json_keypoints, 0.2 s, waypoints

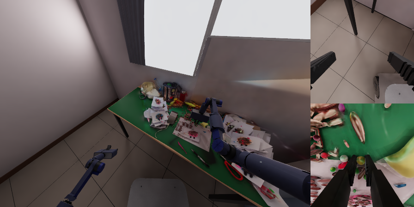R 674 -375 14, -1 0 -100, -41 -91 1, 12. L 463 437 -138, 56 1 -83, 1 -100 0, 82. Base. Camera 176 -1 746, 72 3 -69, 2 -100 -2
{"right": {"points": [675.1, -375.0, 134.1, 680.8, -360.8, 14.0, 667.6, -390.0, 14.2]}, "left": {"points": [395.5, 436.0, -39.2, 463.8, 385.6, -138.2, 462.4, 487.6, -138.4]}, "base": [0.0, 0.0, 0.000]}

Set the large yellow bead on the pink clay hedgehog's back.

{"right": {"points": [669.7, -375.4, 163.5, 675.0, -363.4, 43.4, 663.4, -389.1, 43.7]}, "left": {"points": [395.2, 436.2, -39.3, 463.6, 385.8, -138.2, 462.3, 487.8, -138.5]}, "base": [0.0, 0.0, -0.001]}
